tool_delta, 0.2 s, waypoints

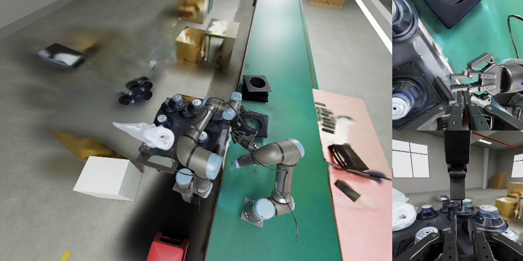R 306 1055 673, -68 0 74, 74 0 68, 23. L 300 995 667, 15 98 -16, 66 -22 -72, 7. Camera 1304, 1 84 55, 100 -1 0

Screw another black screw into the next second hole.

R500500500500500500501 L500505495500500500493
